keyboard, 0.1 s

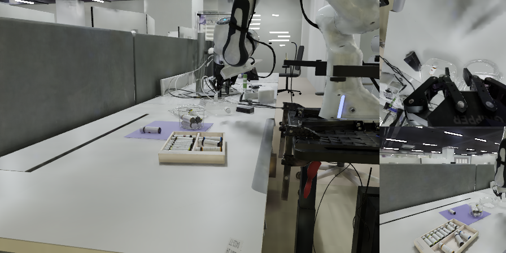R 149 187 1690, 5 87 50, -89 27 -38, 35. Camera 306, 0 20 98, 100 0 0

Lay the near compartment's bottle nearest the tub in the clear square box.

> a2 s13 k1 q2
